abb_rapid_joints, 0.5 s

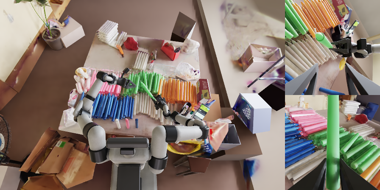R joints -42 65 -78 -99 45 -30 2, 463 -159 189, 74 62 -25, 66 -73 15, 22. L joints -43 28 -25 -92 70 72 -31, 500 -4 317, 1 -87 -49, -61 -40 68, 46. Camera -158 -49 1376, 48 -2 -88, 0 -100 2
T_ROB_R: MoveAbsJ [-42.0,65.0,-78.0,-98.6,45.0,-29.6,1.9], vmax, fine, tool0;
T_ROB_R: g_MoveTo 21.7;
T_ROB_L: MoveAbsJ [-42.5,28.2,-24.5,-92.4,69.5,71.9,-30.9], vmax, fine, tool0;
T_ROB_L: g_MoveTo 45.7;

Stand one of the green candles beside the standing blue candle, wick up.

T_ROB_R: MoveAbsJ [-40.4,65.8,-78.9,-98.3,37.3,-35.9,2.7], vmax, fine, tool0;
T_ROB_R: g_MoveTo 11.8;
T_ROB_L: MoveAbsJ [-45.2,27.6,-26.7,-89.0,70.3,71.1,-31.9], vmax, fine, tool0;
T_ROB_L: g_MoveTo 47.2;
